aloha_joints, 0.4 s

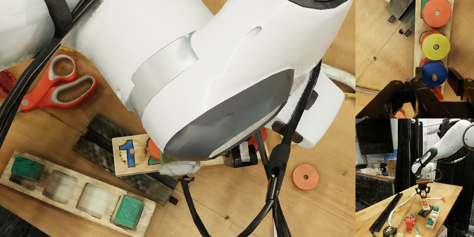R joints 10 26 -20 -103 8 120 28, 612 -83 61, -13 -1 -99, 65 75 -9, 35. Camera 461 -134 677, 20 17 -96, 64 -76 0
[0.177, 0.448, -0.341, -1.794, 0.146, 2.100, 0.492, 0.45]

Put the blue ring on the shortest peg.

[0.171, 0.434, -0.343, -1.716, 0.134, 1.991, 0.502, 0.28]
